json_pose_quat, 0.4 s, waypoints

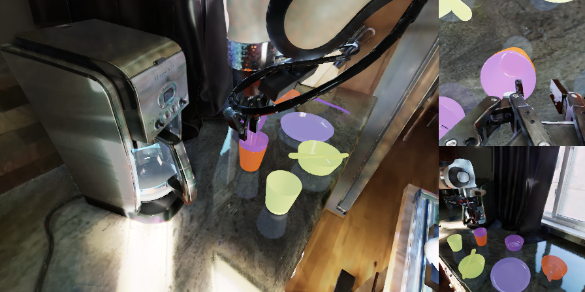R 509 141 144, -3 -11 -99, 9 99 -11, 37. Camera 286 526 446, 49 -61 -62, -76 -65 3
{"arm": {"position": [0.509, 0.141, 0.144], "rotation": [0.012, -0.045, -0.997, 0.056], "gripper": 0.037}}

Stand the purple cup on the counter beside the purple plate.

{"arm": {"position": [0.513, 0.140, 0.103], "rotation": [0.005, -0.047, -0.997, 0.064], "gripper": 0.036}}
